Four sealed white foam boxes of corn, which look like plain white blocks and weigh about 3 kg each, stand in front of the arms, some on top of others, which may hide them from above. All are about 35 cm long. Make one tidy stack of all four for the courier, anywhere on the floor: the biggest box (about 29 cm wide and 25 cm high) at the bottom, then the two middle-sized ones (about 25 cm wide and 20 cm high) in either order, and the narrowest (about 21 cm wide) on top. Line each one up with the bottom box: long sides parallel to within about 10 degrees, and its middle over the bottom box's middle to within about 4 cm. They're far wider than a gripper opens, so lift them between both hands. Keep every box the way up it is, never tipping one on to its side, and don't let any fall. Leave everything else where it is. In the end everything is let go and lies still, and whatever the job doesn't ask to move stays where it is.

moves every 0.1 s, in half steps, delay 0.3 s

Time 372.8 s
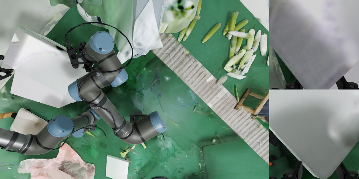C595 R433687274445583489473495596059 L343687273528593523534512407056

R475490490 L495492489500500498490
R475492490 L495494489
R473490490 L494494487500498498490
R475490490500496502490 L495496489
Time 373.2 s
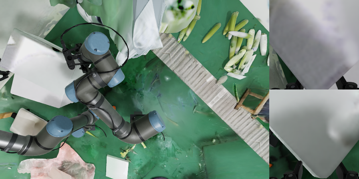C595 R429687273445582488471494595058 L340687270527593523535513407055

R477490491 L497494490
R475490490 L495494489
R479492491 L499492490
R479492493 L501494492500498500490
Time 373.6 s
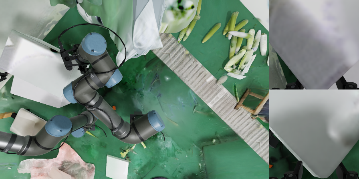C595 R426687272445583487470495595058 L337687268527593523537512408055

R481492493 L503494492
R481492493 L501494492
R481492493501496504490 L501492492
R483490494 L503492492
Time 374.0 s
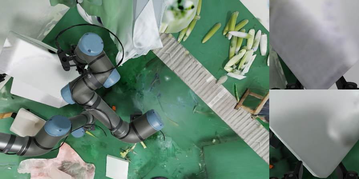C595 R425687271445583487470495595057 L335687267527594523538512408055

R483490494 L505494495
R483490494 L505496495
R483492494 L507494495
R485492494 L507494495502500498490
